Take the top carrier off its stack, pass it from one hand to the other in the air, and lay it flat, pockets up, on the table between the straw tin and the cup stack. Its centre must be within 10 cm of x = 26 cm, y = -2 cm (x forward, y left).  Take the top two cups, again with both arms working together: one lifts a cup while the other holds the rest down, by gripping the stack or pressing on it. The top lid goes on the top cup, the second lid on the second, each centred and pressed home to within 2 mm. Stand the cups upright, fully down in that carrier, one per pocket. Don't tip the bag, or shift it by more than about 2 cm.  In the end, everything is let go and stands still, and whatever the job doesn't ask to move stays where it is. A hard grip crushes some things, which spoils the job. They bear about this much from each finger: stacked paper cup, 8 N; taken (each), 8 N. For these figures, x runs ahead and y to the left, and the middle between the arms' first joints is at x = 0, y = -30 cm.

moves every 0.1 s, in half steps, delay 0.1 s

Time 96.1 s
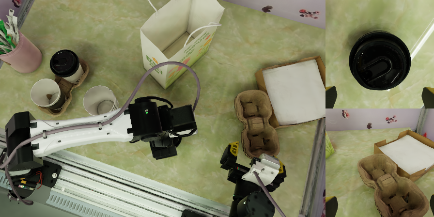C576 R560676267535535587593500463092 L502699280516599504521500402087

L518554504498500507500
L516546505
L516542503
L510548503498500505500
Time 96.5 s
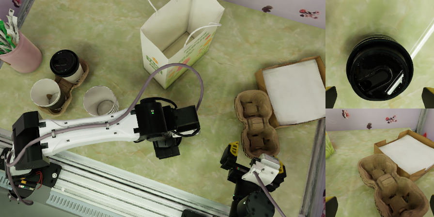C576 R560676267535535587593500463092 L503702280515599503521500402087

L504554501498500507500
L498560501498500511500
L497558499498500511500
L500552500497500510500
